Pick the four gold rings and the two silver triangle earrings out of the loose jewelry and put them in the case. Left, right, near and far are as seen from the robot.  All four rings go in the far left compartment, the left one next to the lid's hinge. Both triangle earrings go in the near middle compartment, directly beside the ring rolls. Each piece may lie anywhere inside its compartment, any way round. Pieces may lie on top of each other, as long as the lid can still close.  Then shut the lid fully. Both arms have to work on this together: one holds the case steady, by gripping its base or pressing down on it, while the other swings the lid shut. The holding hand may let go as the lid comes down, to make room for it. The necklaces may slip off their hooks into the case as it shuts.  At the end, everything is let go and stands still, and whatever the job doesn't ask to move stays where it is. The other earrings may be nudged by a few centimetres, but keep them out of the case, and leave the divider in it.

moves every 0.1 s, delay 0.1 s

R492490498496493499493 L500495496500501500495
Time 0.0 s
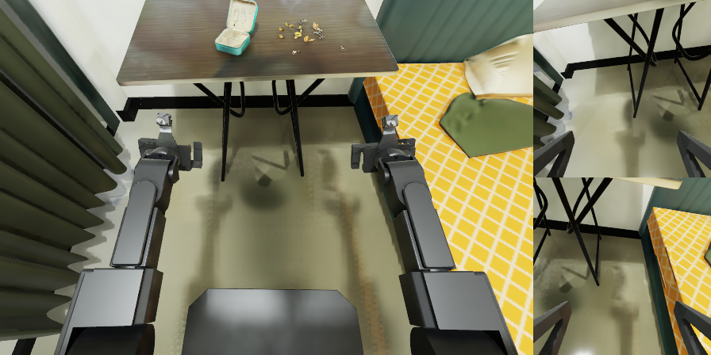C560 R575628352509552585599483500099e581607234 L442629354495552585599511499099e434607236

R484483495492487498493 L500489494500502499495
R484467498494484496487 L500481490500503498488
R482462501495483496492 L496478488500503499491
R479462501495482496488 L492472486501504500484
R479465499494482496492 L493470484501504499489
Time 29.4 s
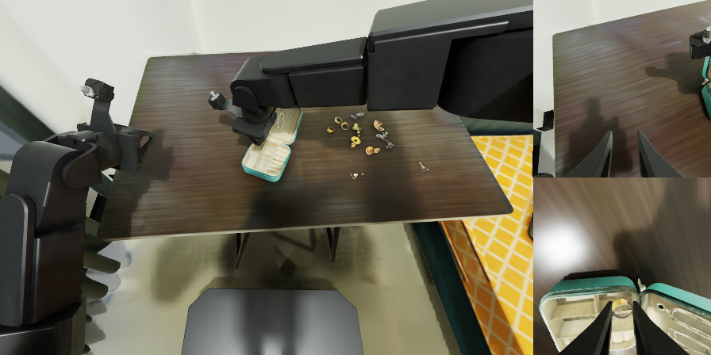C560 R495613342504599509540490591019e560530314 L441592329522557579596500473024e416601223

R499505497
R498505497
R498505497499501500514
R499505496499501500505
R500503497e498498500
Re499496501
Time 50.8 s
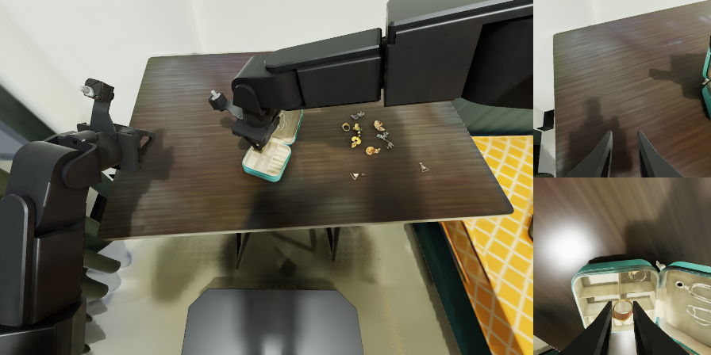C560 R495610335502600505543494590019e563526315 L441592329522557579596500473024e416601223

R502504512503500498490
R502506508
R501506507
R500508505
R502508503
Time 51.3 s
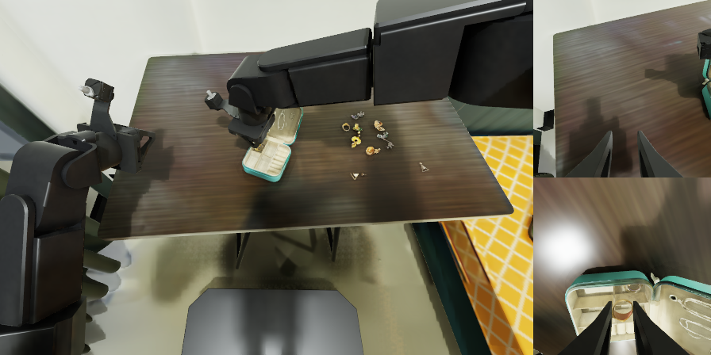C560 R494611338502600507542492591019e560527315 L441592329522557579596500473024e416601223

R503506503
R503503504
R503502504
R503502503
R503502502
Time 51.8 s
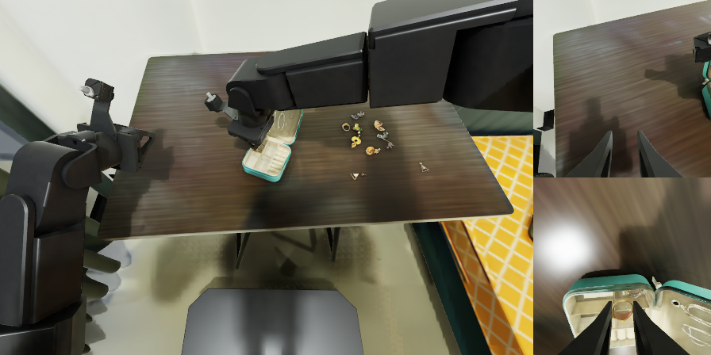C560 R494612338502600507542492591019e559527315 L441592329522557579596500473024e416601223

R502501502
R501500502
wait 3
R500502502501499500490
R499504502
R500505501
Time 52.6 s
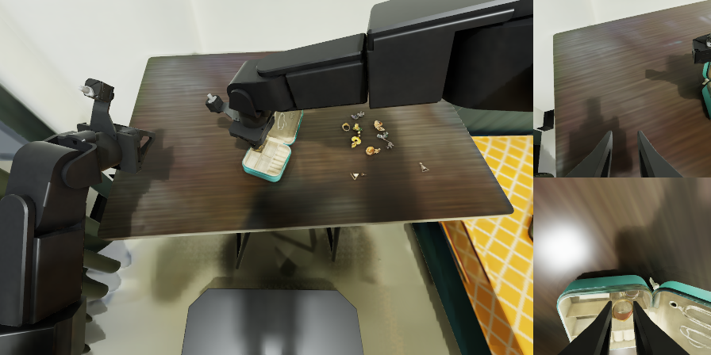C560 R494613339503600509541491591019e558528315 L441592329522557579596500473024e416601223

R500505500
R500506498
R500506497
R500505497
R500503498
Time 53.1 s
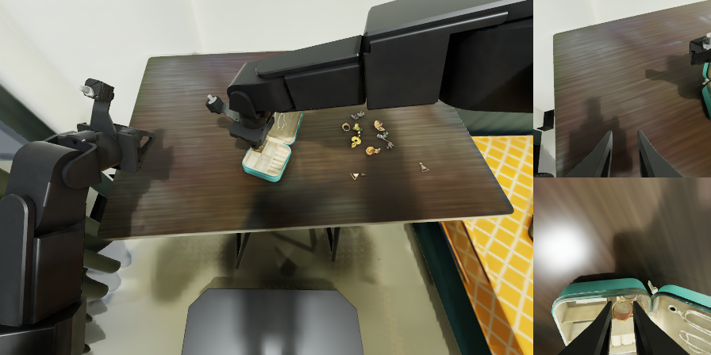C560 R494614340503600509541490591019e558528315 L441592329522557579596500473024e416601223

R500503498
R500503498
R500503498499499500514
R500502498499499500505
hold
hold
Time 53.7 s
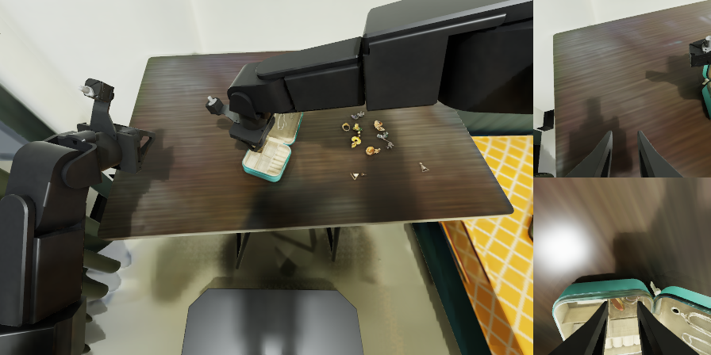C560 R494615339503600509540491591026e558528315 L441592329522557579596500473024e416601223

hold
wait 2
R500494500
R500487500
R511477495500504501500
R521469490500508502500
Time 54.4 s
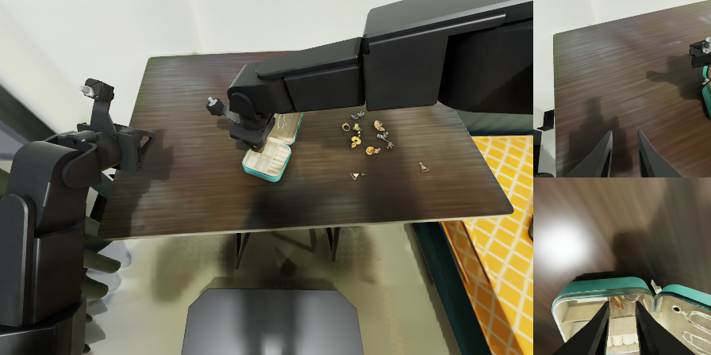C560 R495614338505600508541491591024e559528315 L441592329522557579596500473024e416601223

R531471487501508503512
R533480486501507503512
R532488480499506502508
R519489486499503502500
R521490492499506502500
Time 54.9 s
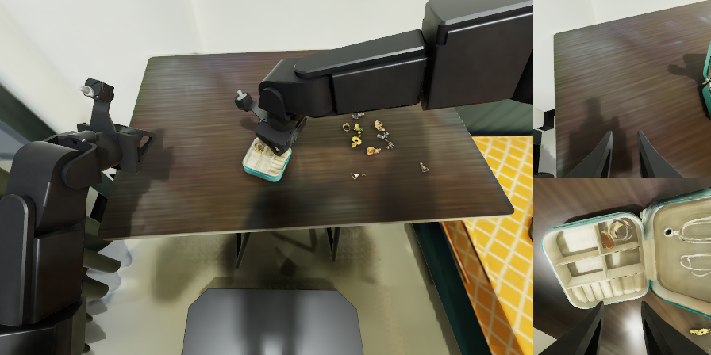C560 R510608332505600507554492584035e575525313 L441592329522557579596500473024e416601223

R529491496500510503500
R538492497500512503500
R528494497500509502500
R521495505500507502500
R520496511499508503500
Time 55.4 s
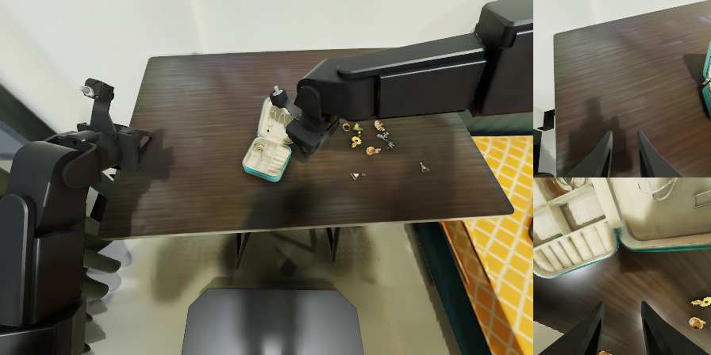C560 R524607331504600506567493574035e588524309 L441592329522557579596500473024e416601223

R532498519499512503500
R527499517500510501500
R523500520500509501500
R519501524499508502500
R526501532500511502500
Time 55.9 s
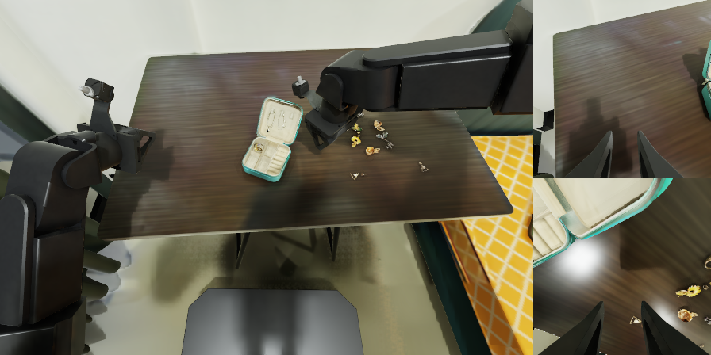C560 R533607337502600503575496566035e595524306 L441592329522557579596500473024e416601223

R524500526501510501500
R523500525500510501500
R521501527499510502500
R526502534500512501500
R520500526501509501500
